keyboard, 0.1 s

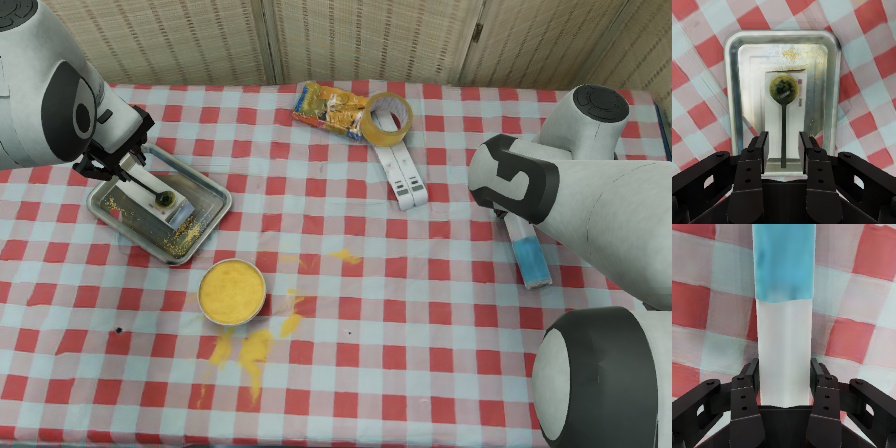R 323 837 369, 0 100 0, -99 0 -16, 41. L -353 708 396, -1 100 0, -56 0 -83, 28. Camera 864, -1 93 38, 100 1 0

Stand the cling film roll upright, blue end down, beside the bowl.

R> r10 x40
